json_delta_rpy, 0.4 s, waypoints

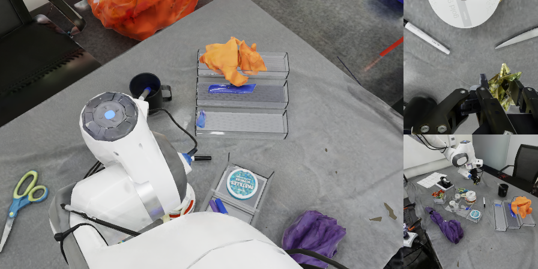R 726 -110 132, 23 -2 -97, 2 100 -1, 31. Camera 425 -63 804, 35 -29 -89, -64 -77 0

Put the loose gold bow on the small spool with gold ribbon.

{"arm": {"position": {"x": -97.1, "y": -39.3, "z": 13.7}, "rotation": {"roll": 0.8, "pitch": -1.1, "yaw": 0.0}, "grip": 0.00}}
